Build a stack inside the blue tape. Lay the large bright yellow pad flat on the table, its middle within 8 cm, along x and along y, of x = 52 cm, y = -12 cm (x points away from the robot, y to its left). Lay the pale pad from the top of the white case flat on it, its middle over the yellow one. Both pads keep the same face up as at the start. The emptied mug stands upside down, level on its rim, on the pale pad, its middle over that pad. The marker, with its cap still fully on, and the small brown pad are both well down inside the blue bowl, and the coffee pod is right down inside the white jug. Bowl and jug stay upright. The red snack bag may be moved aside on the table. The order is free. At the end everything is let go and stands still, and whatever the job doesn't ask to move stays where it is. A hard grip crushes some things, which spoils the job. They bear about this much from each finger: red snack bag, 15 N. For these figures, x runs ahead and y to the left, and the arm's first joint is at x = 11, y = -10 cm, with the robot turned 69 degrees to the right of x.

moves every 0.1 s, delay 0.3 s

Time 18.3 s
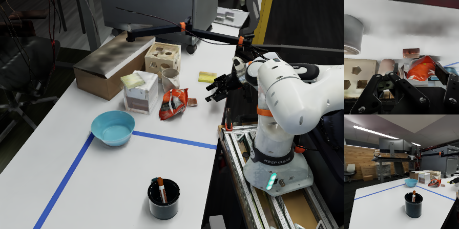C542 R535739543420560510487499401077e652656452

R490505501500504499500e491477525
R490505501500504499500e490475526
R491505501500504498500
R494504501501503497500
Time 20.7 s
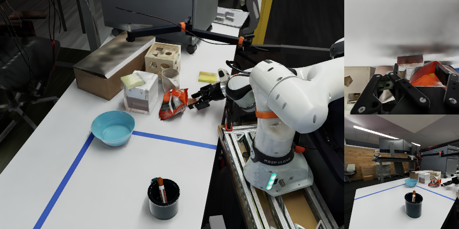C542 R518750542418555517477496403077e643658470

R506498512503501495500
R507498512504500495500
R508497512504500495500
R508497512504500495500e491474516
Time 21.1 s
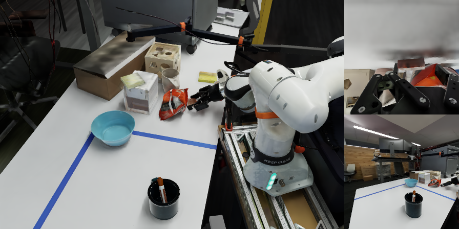C542 R517751542418555517477495403077e642658472

R508497510503500494500e491474516
R509498508503499494500
R511498505502499494500
R512499504501500496500
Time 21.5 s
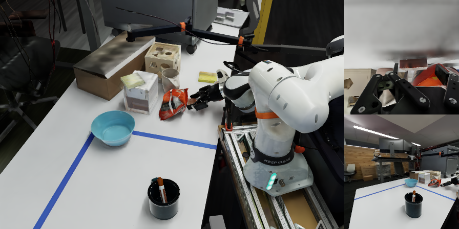C542 R516751544418555518476496403077e641658473

R511499502499501497500
R507500500e501492500
R502500497
R499500496
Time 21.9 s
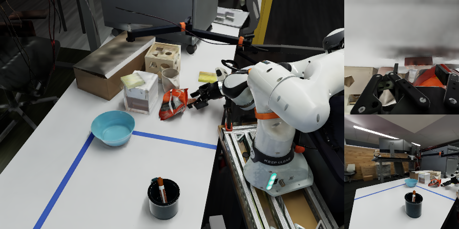C542 R518751546421558519477501403077e640654476

R497500496
R498500498
hold
hold
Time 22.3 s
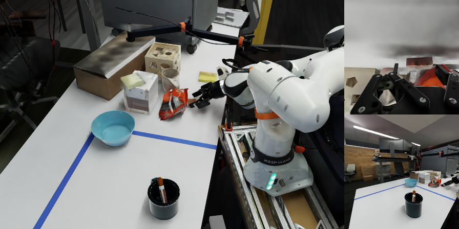C542 R519751546422559519477500403077e640651476

hold
hold
hold
R499500501501500501460
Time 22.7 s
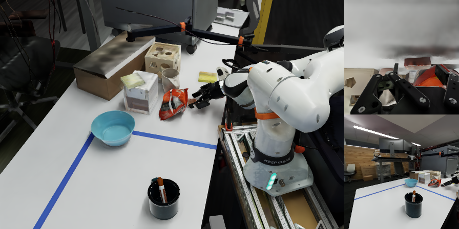C542 R519751545421559518477499403077e640651476

R499500501501500500460
R499500501501500500460
R499500501501500500460
R499501500501500500460
R499501500500500500460
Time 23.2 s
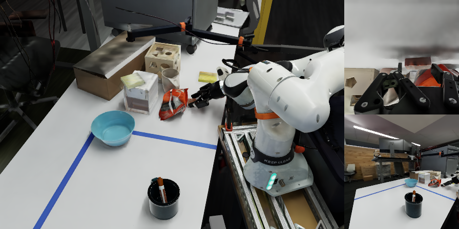C542 R519751545421559519476499403059e640651476

R500501500500500500460
R500501500500499500460
hold
hold
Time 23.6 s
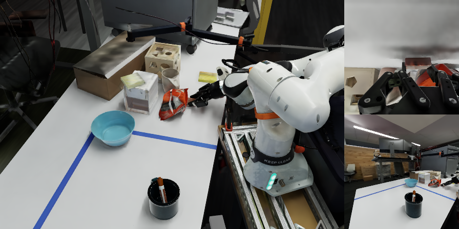C542 R519750545421559519476500403049e640651476

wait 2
R511491497
R521481495
R529474485499502500490
R532468475498503500490
R530468462497505499490
R525469455496506498490
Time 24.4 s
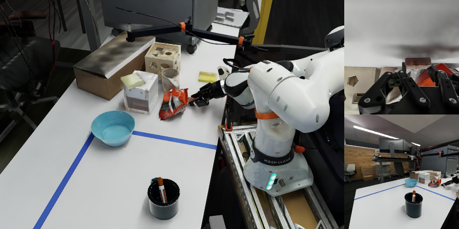C542 R521749546421558520475500403049e641650474

R520471451494509496490
R518474448492511495490
R512474447488512492490
R508474448485514489490
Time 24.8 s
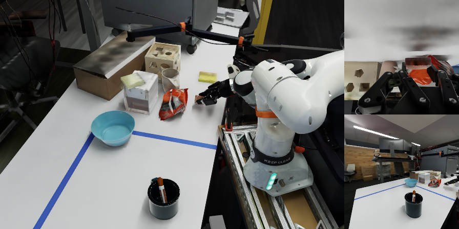C542 R528742538422558524470498405049e646643466

R502476453482514485490
R497478457480514481490
R494479464480513479490
R492478470480513478490
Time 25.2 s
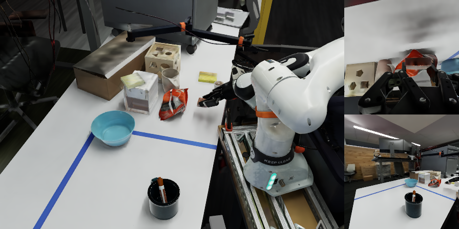C542 R530735525426562527458489410049e642625466

R492479474482515477490
R494482476483516477490
R494486475483517477490
R494489476484519477490
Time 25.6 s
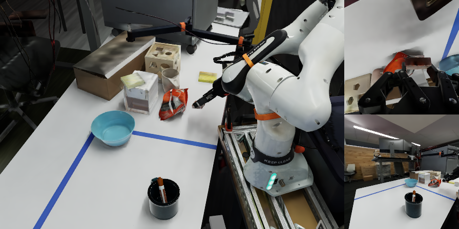C542 R523729516439576521446478419049e620600474

R494491478486521476490
R493492479487522476490
R491493482490523477490
R490493486492525477490
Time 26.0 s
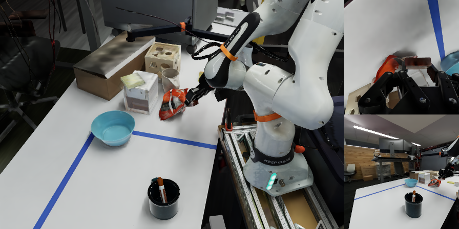C542 R516723510455588514431475432049e595580467

R488495489495526478490
R488496491497527478490
R487499493499528479490
R483498494501529480490
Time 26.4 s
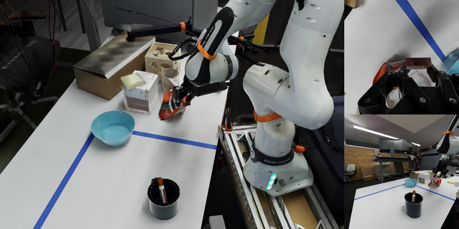C542 R507719503473596511416481450049e574570452

R478498496504530481490
R477500497505530482490
R477504499508530483490
R477507501509530483490
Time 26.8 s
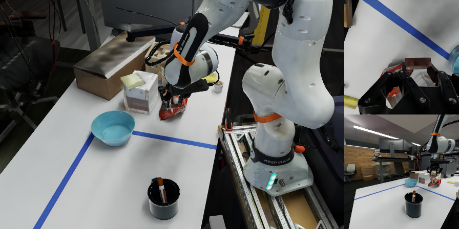C542 R499718499490599512404494472049e556569436

R475510504511530485490
R474513506512530486490
R472516507514530488490
R471518508515530488490
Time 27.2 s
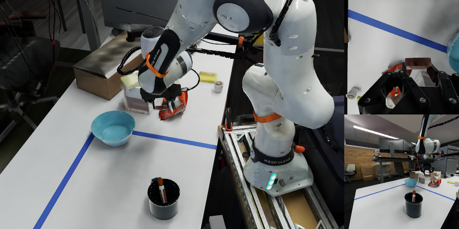C542 R486717496505598517400506497049e539575420

R470520509516529489490
R469522510516529490490e448565470
R468525511517529492490
R468526511517528493490
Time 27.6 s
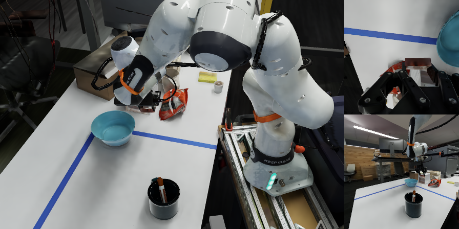C542 R474719494518595525403512523049e525587407

R468528511518528494490
R468530511518527494490
R468533511518526495490
R469536512517525495490
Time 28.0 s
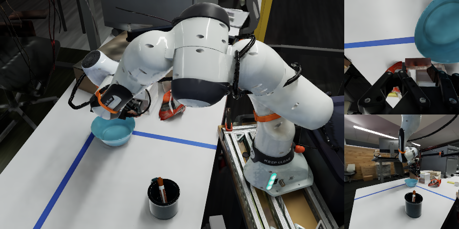C542 R461723494529589534412511547049e513602399

R481530512512519496490
R490533512509515496490
R497534511507513497490
R500534509505512498490
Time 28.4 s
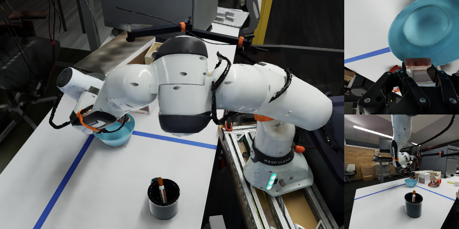C542 R449729494538583541424503565049e505619396

R503532508503510498490
R507529507502509498490
R510525506501508498490
R511522505500508498490
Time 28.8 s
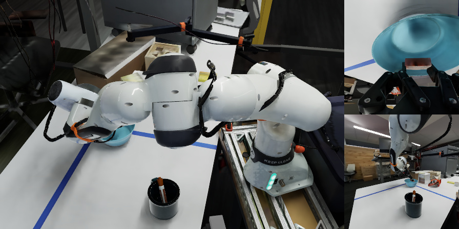C542 R444736495541579545428498569049e501630398

R511520505499507498490
R511519505499507498490
R512519505499507498490
R512519505500507498490
